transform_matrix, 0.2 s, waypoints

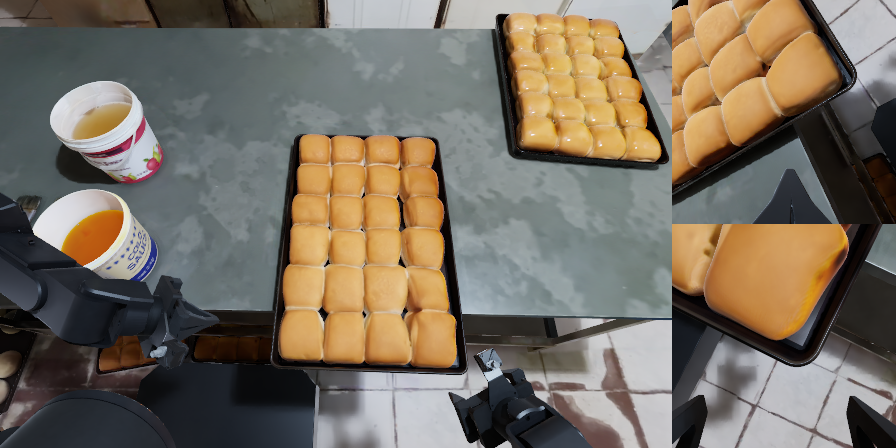R 107 -619 85, 44 21 -87, 44 -90 0, 79. L 193 -179 181, 11 -66 -74, -78 41 -48, 0. Camera 78 -391 754, 45 2 -89, 3 -100 -1
right matrix: 0.787 0.435 0.437 0.107 0.379 -0.900 0.213 -0.619 0.486 -0.002 -0.874 0.085; gripper: 0.079
left matrix: -0.616 -0.779 0.111 0.193 -0.633 0.406 -0.659 -0.179 0.469 -0.477 -0.744 0.181; gripper: 0.000

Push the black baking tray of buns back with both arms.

right matrix: 0.779 0.442 0.444 0.113 0.381 -0.897 0.224 -0.620 0.498 -0.005 -0.867 0.072; gripper: 0.080
left matrix: -0.690 -0.721 0.061 0.177 -0.557 0.476 -0.681 -0.193 0.462 -0.504 -0.730 0.160
